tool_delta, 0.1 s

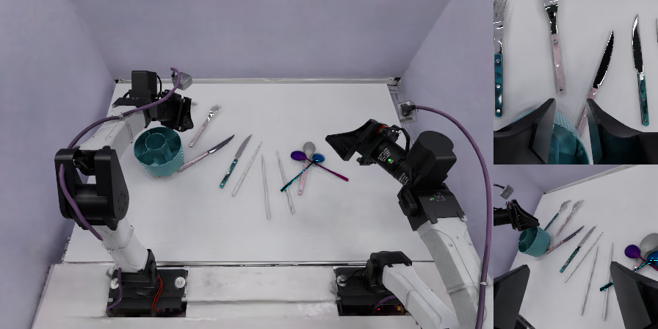R 232 569 397, -53 16 83, 73 60 34, 90. L -188 719 564, 47 68 56, 84 -15 -52, 37. Camera 857, 0 87 50, 100 0 0

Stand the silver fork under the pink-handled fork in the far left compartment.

L506464524503489508499
